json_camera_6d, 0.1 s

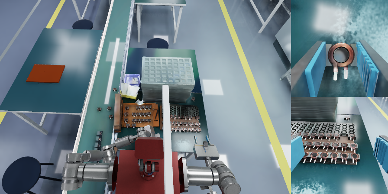R 398 291 1197, 0 -62 78, 100 1 0, 74. L 92 340 1343, 42 40 81, 19 84 -51, 31. Camera 1342, 1 -53 -85
{"right": {"position": [0.398, 0.291, 1.197], "rotation": [0.008, -0.783, -0.622, 1.000, 0.009, 0.002], "gripper": 0.074}, "left": {"position": [0.092, 0.340, 1.343], "rotation": [0.888, -0.369, -0.274, 0.190, 0.838, -0.512], "gripper": 0.031}}

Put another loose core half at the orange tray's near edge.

{"right": {"position": [0.400, 0.290, 1.197], "rotation": [0.008, -0.782, -0.624, 1.000, 0.010, 0.001], "gripper": 0.074}, "left": {"position": [0.091, 0.340, 1.344], "rotation": [0.889, -0.368, -0.273, 0.190, 0.837, -0.513], "gripper": 0.020}}
